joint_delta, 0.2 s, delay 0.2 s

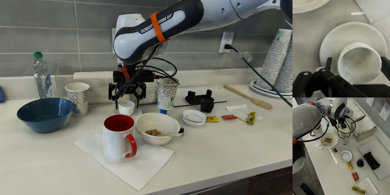R joints 5 52 6 -69 -7 122 40, 753 118 41, 0 0 -100, 45 89 0, 80. Camera 219 495 407, 67 -60 -44, -64 -76 7

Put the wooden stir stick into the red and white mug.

R483399504474510421480458
